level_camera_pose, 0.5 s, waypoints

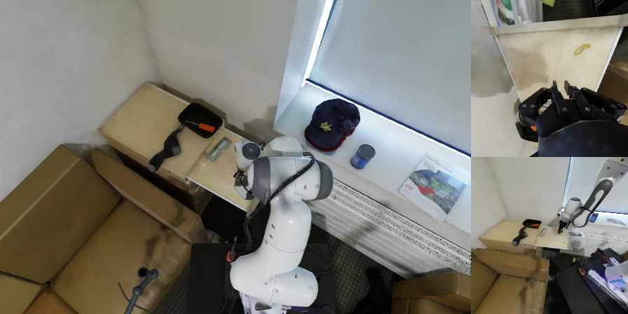R 27 1317 606, -8 97 23, -55 15 -82, 26. Camera 1365, 0 89 46, 100 0 0
R507829401492597523445515418026

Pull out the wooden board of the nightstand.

R539833378482597513448502415027
